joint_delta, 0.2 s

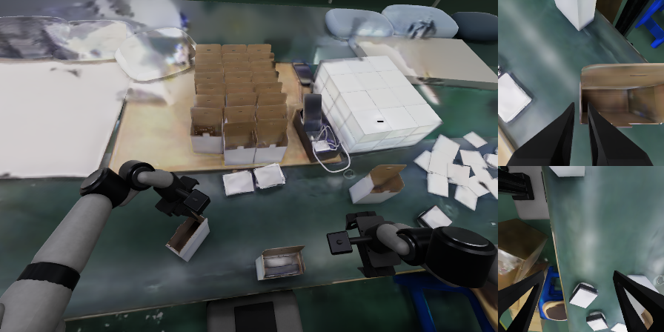R joints -72 67 -91 -131 10 53 -46, 297 -187 156, -1 -1 -100, 100 -2 -1, 89. L joints -38 46 -39 -73 3 -35 -93, 425 204 122, -36 -45 -82, -78 63 0, 16. Camera 246 141 694, 48 -14 -87, -11 -99 10

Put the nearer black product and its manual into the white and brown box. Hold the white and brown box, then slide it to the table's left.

R492498496503505495503500 L500574499465577508533542
